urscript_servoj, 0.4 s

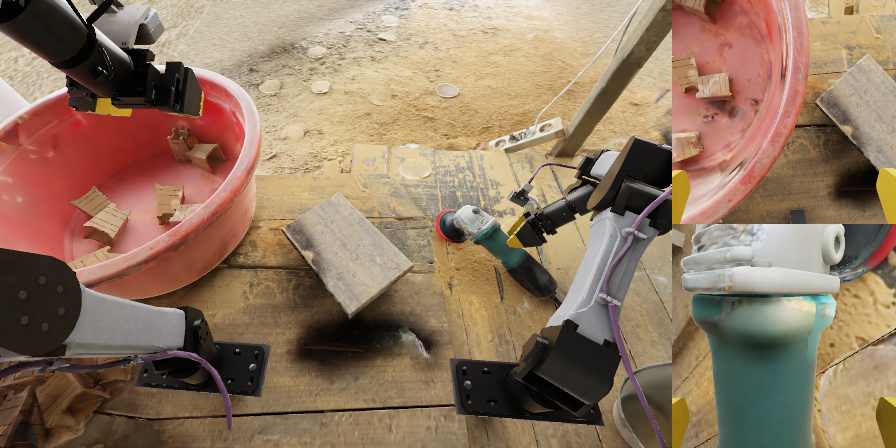R joints -31 166 124 -85 -31 -89, 362 -377 81, -18 70 -70, 69 -42 -59, 91. L joints 12 78 99 -84 7 11, 279 297 496, 47 -2 -89, -2 -100 1, 93. Camera -79 8 751, 56 7 -82, 8 -100 -4
servoj([-0.5378, 2.8917, 2.1666, -1.4751, -0.5367, -1.5619]) # right
rq_move(6) # right
servoj([0.2023, 1.3589, 1.7213, -1.4585, 0.1156, 0.1904]) # left
rq_move(0) # left

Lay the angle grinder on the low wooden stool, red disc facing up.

servoj([-0.5127, 2.9447, 2.1175, -1.4602, -0.5688, -1.5607]) # right
rq_move(13) # right
